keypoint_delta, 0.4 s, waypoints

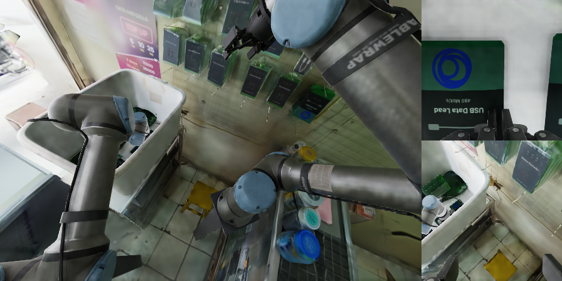R 129 227 515, -20 88 43, 92 2 40, 88. L -282 1019 631, 1 100 0, 41 0 91, 10. Camera 663, 15 80 59, 98 -19 0

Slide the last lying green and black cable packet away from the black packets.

L500490500497501492504501509
